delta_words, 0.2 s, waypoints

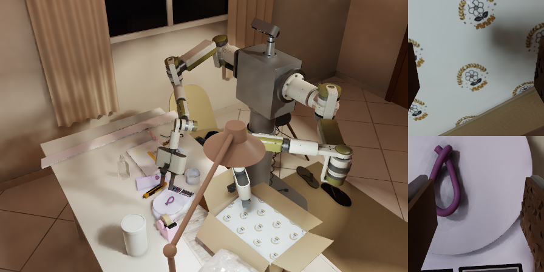R -175 1181 1321, -19 94 -30, -84 1 54, 41. L 162 1078 1122, 16 98 14, -17 -11 98, 57. Camera 1292, 0 56 83, 100 0 0

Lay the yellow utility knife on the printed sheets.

R left 30 up 11 away 41 tipaway 4 cw 6 tipright 3 close 1 L left 22 up 51 away 12 tipleft 1 close 8
